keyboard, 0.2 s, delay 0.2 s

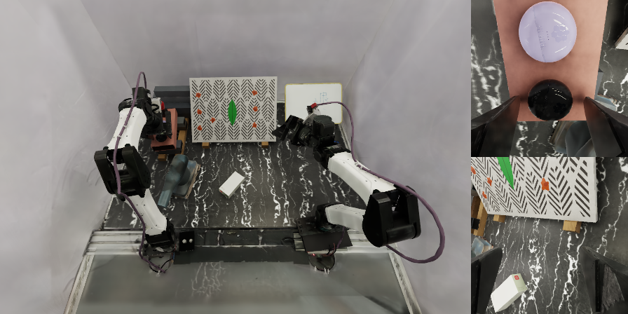R 187 674 522, -47 38 79, 79 58 20, 90. L -345 710 546, -5 91 42, 99 0 12, 74. Camera 852, -2 86 52, 100 2 0

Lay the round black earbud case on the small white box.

L> f1 x4
